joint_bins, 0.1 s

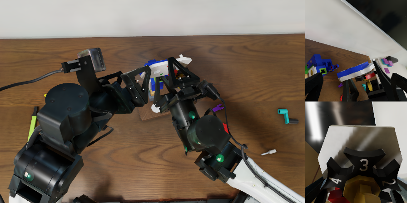R joints 50 71 60 20 30 104, 329 2 443, 93 33 14, 2 33 -94, 72. L joints -29 67 97 -46 5 -43, 291 78 496, 81 -52 -27, -24 -71 66, 82. Camera 50 42 932, 38 -1 -93, -3 -100 0

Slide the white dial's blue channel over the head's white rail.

128 128 128 128 128 128 90 113 121 108 149 110 108 236
